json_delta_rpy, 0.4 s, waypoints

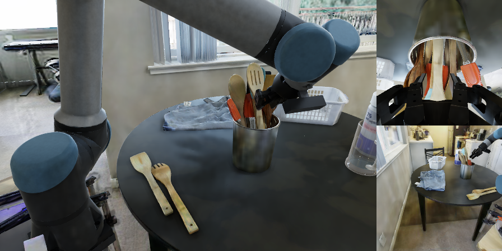R 532 -199 223, 39 59 -71, -83 55 0, 37. Camera -118 -486 506, 66 60 -45, 67 -75 -3

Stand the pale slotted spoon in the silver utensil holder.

{"arm": {"position": {"x": -33.1, "y": -50.0, "z": 64.0}, "rotation": {"roll": -0.2, "pitch": -0.2, "yaw": 0.0}, "grip": 0.90}}
